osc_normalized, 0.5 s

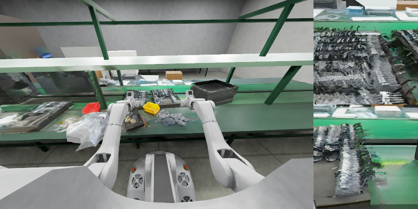R 511 -241 119, 89 -2 -45, -1 -100 2, 119. L 514 206 121, 90 -3 -44, -3 -100 2, 119. Base. Camera -234 24 570, 84 -1 -54, -3 -100 -2

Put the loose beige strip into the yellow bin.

[0.000, 0.000, 0.000, 0.000, 0.000, 0.000, -0.98, 0.000, 0.000, 0.000, 0.000, 0.000, 0.000, -0.99, 0.149, 0.014, 0.002]
